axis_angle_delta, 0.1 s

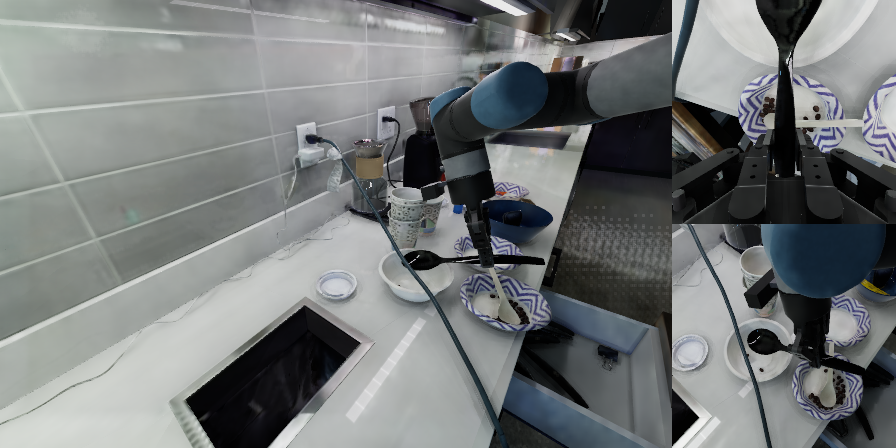R 522 177 114, -38 -22 -90, 85 -47 -24, 18. Camera 94 433 426, 88 5 -48, 2 -100 -6

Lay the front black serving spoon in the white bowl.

position: 0.0 0.8 -1.0; rotation: -0.30 0.95 0.09 1.7; gripper: 0.0
